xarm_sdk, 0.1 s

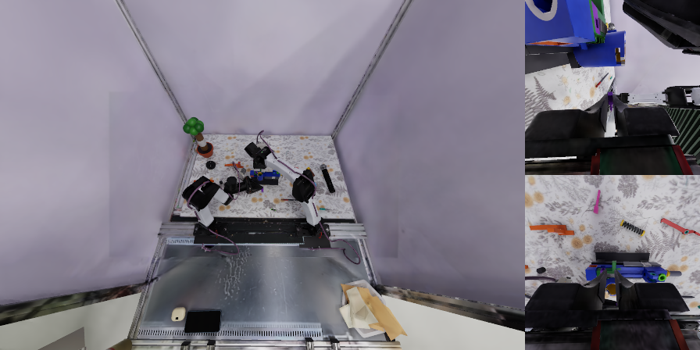R 367 18 139, 53 2 -85, -1 -100 -3, 18. L 242 11 97, 39 -90 -17, -5 -20 98, 9. Camera -175 -4 972, 50 0 -87, 1 -100 0
right.set_servo_cartesian([366.9, 18.3, 139.4, -178.1, -32.1, -1.5])
right.set_gripper_position(179)
left.set_servo_cartesian([242.3, 10.8, 96.8, 99.8, -7.1, 22.3])
left.set_gripper_position(86)

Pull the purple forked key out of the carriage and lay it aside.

right.set_servo_cartesian([372.2, 11.2, 148.4, -179.7, -32.6, -1.2])
right.set_gripper_position(169)
left.set_servo_cartesian([242.3, 10.8, 96.9, 99.8, -7.1, 22.4])
left.set_gripper_position(0)
